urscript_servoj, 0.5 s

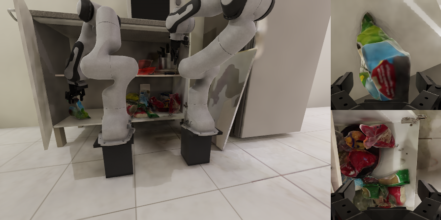R joints 16 -60 -2 -157 -8 118 62, 328 -173 453, 37 0 -93, -93 0 -37, 85. L joints 5 21 29 -132 -34 164 141, 466 584 151, 23 15 -96, -82 56 -11, 85. Camera -726 129 353, 95 -21 -25, -22 -98 0
servoj([0.2718, -1.0450, -0.0291, -2.7343, -0.1344, 2.0586, 1.0814]) # right
rq_move(1) # right
servoj([0.0837, 0.3615, 0.5081, -2.3038, -0.5894, 2.8600, 2.4565]) # left
rq_move(1) # left

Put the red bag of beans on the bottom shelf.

rq_move(0) # right
servoj([-0.0212, 0.2293, 0.6445, -2.3714, -0.4205, 2.8092, 2.3403]) # left
